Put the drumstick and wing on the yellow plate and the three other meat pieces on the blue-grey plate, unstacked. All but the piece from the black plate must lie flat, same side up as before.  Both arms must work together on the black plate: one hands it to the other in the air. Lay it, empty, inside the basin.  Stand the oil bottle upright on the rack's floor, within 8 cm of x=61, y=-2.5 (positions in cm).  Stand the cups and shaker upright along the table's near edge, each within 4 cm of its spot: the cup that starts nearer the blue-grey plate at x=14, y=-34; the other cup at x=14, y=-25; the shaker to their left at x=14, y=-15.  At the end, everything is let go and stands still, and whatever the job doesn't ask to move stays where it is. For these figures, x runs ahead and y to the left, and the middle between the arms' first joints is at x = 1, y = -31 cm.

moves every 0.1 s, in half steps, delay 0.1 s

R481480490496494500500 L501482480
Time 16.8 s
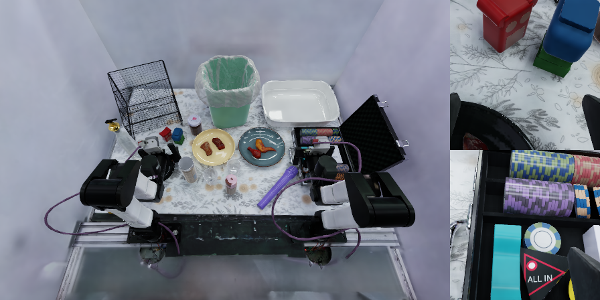C560 R583697361508522597599487495091 L430698366494522597598482510092

R460458481492486501500 L502462462
R445436475488482503500 L486440449503494503500
R437428476486478503500 L471430449505490507500
R435456472473478502495 L454456454498484512500
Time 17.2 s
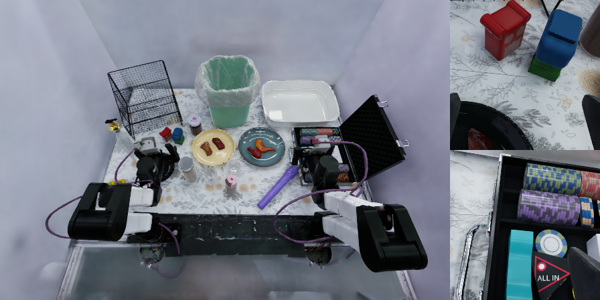C560 R577684359500517598599488502091 L429685361494512599598481508092

R433484462462478502495 L443484454488482513500
R428498453460478501494 L434498458484480515500
R425490452466480501500 L435490461487480516500
R423484453471480503500 L441474465491482516500
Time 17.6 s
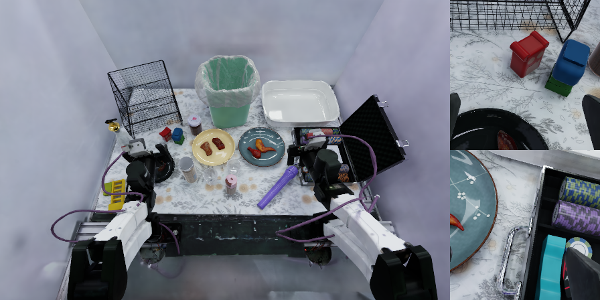C560 R565681353486531594598489518086 L420678355483510598597486518092

R426482454475484503500 L445460470496484517500
R427484456477486503500 L445446475500484515500
R425484457482488503500 L445436476502486516500
R425484459484488504495 L447432476504488516500
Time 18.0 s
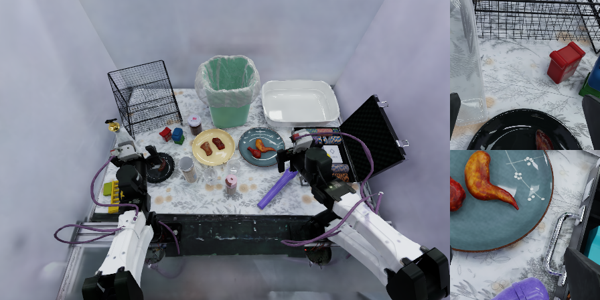C560 R551680345473542587594491533086 L411671350472506596595491529092

R427486462484490504495 L449434475504488516500
R428484464485490506495 L451430474507488517500
R425480468487490505500 L454426475507490517500
R423478468488490507500 L470440484505496513500
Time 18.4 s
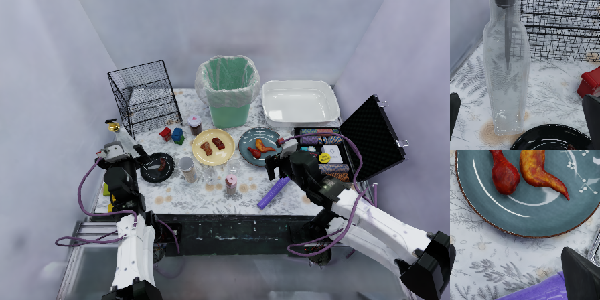C560 R538681338464550579590494544080 L402663345463501593593496537092

R420476467488490507500 L488456492504500511500
R418476468488490509500 L504472500503506507500
R417476469488490509500 L508478503502506506500
R417476469488490509500 L503478503502504506500
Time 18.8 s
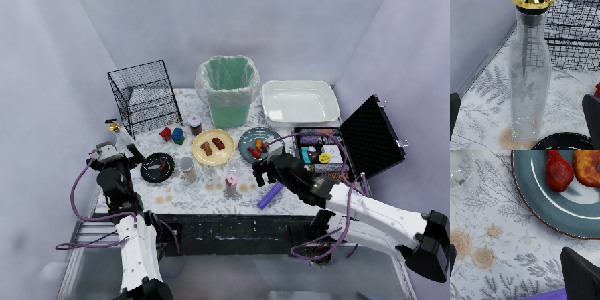C560 R526681331456556571584498554080 L400661344461500592592497539092

R414474467488490509500 L503476503502504506500
R417474470488490509500 L503476501502502506500
R425474474491492510500 L501478502
R439474481493494509500 L500490500
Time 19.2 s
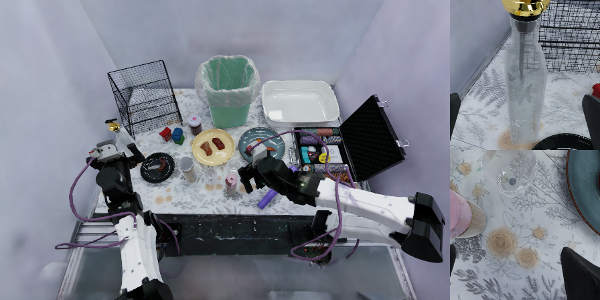C560 R514681325451560563580502561080 L400658344463498593593499537092

R458476487495496509500
R461474490495498509500
R463474489497496508500
R461474488497496508500
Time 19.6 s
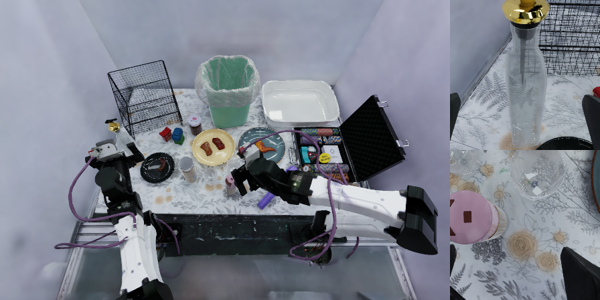C560 R509681323449562560578505562080 L400657344463498593593500537092

R463476489497494508500
R467476492497496508500
R467476492497496508500
R466476490497496508500
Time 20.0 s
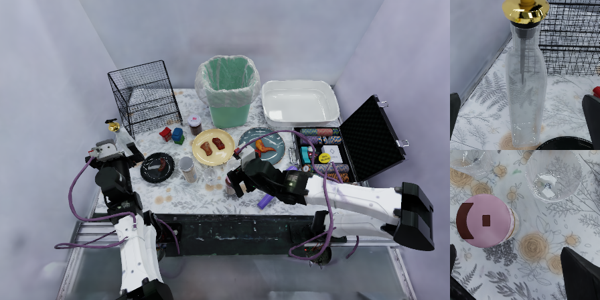C560 R506681321447563557577506564080 L400657344463498593593500537092

R466476490497496508500
R472476494497498508500
R477474496498498507500
R482476498498500507500
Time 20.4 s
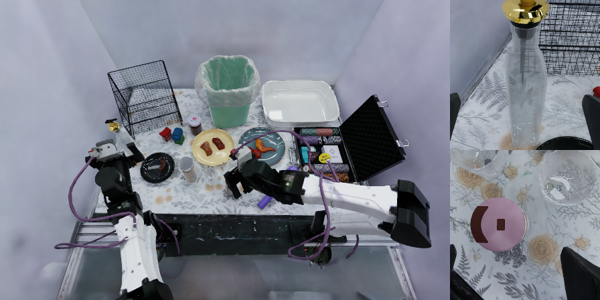C560 R504681320446563556575507565080 L400657344463498593593500537092

R484476498498500507500
R484476498500500506500
R484476498500500506500
R487478499500500506500
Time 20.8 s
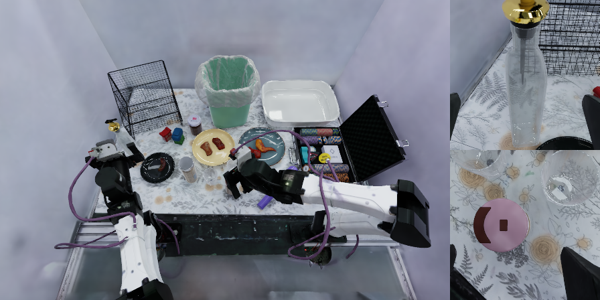C560 R503680320445563555575508566080 L400657344463498593593500537092

R492488501
hold
hold
hold
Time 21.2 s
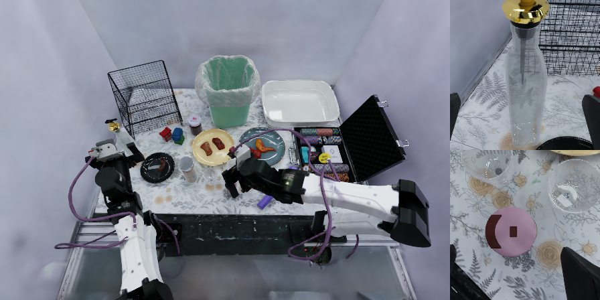C560 R502678320444562555575509565080 L400657344463498593593500537092

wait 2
R493520503498500494500 L495524515497502497500
R483542507496500489500 L490548530494504496500
R482564509493500483500 L485570545491506495500
R482570509493502481500 L486578551490506497500
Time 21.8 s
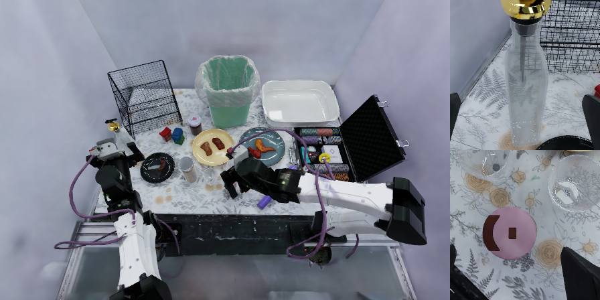C560 R501684320449567554576506565080 L399664347463505593593499537092

R485564510493502483500 L484552556500506500500
R484558513494502485500 L480520564509506505500
R484548513495502487500 L481488566516504509500
R487542511496502489500 L484466562519504510500
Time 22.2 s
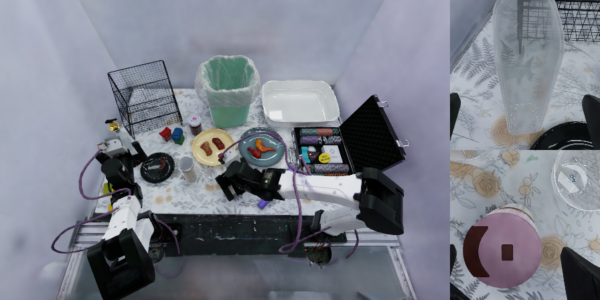C560 R500696321458576550576500565080 L396681355465518592593498536092

R489526511498502494500 L486444551524504512500
R493516509 L485424545527502513500
R495504509 L489434532524500512500
R494498507 L494450522516502509500
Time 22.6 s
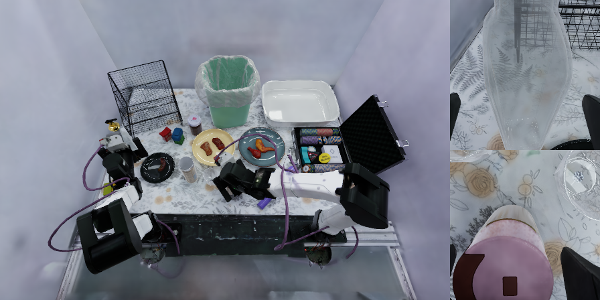C560 R499700321461578548576498565080 L394679360465513593594498535092

R494498507 L495460515514500507500
R496498506 L496464512511500506500
R496498506503502501460 L496466510511500506460
R496498506503502501460 L496468510510500504460
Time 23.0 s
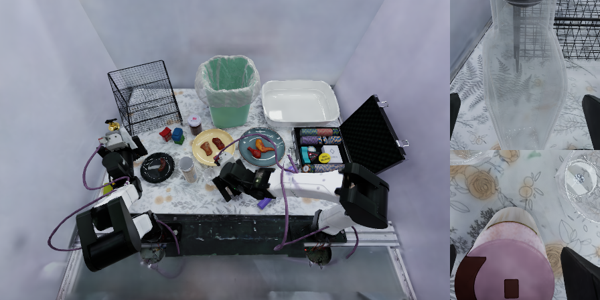C560 R499700321460578548576498565071 L395677361466511593594498535082

R498500505501502502460 L497472510509502505460
R498498505501502502460 L498480507506500504460
R498500505501500502460 L499490503503500503460
R497498503501500502460 L499492503503500501460
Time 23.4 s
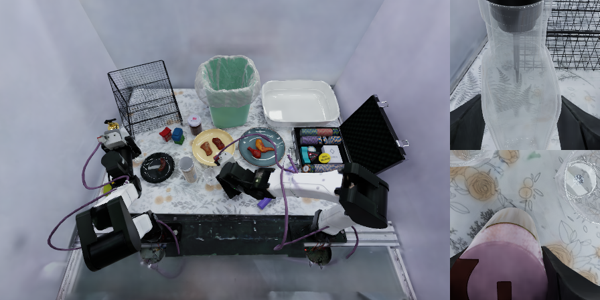C560 R499700322461578549576498564047 L394675362466508594594499534049

L499492503503500501460
L499492503503500501460
R499482503501500504490 L498474501
R499466503502500506490 L498456501
R499420503507500512490 L498410501
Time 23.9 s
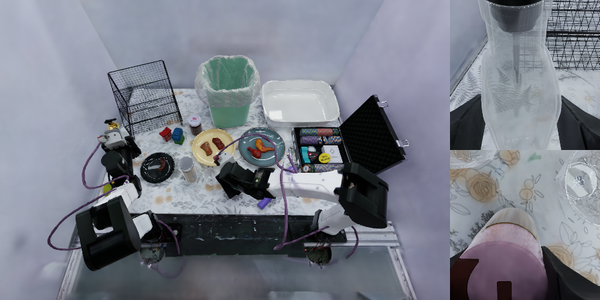C560 R498700322460578549577499564047 L394675362466509594594499534049

R498376501509500518490 L500366500
R498380501509500518490 L500350500505500502490
R501406502508500514490 L503366497
R507456497502500506490 L503408492
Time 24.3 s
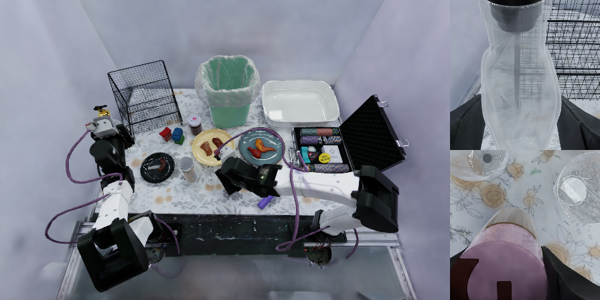C560 R496685323453571552576504564047 L394650364466501594594500534049

R517494493 L503464490489500494490
R515498494 L503462492490500496490
R511494496 L504440494495500498490
R508492499 L504406499
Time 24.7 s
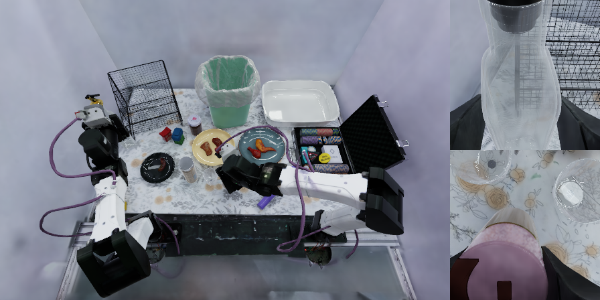C560 R497686322455573551576502564047 L394646364466510594594499534049

R504490500 L504406499
R500488500 L509418516
R498486501 L517440532
R498488501 L516460535
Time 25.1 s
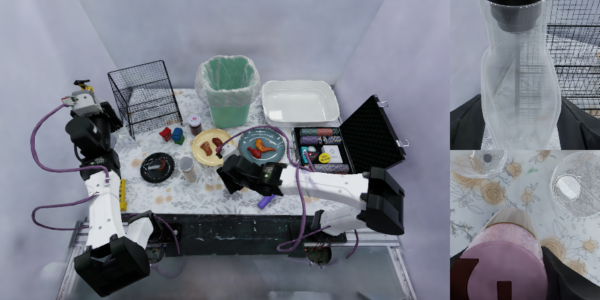C560 R498686322455573551577502564047 L395632366467506594594500533049

R496492501 L518460546
R496496501 L516460552502494499490
L520460565504492500490
L525460574504492500490
